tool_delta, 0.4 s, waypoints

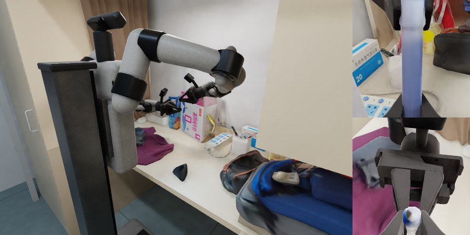R 26 242 946, -84 41 36, 32 -17 93, 11. L 16 305 960, 91 3 -42, -42 13 -90, 8. Camera 526, 0 34 94, 100 0 0

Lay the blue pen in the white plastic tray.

R500500500499500500515 L498500500500500501492
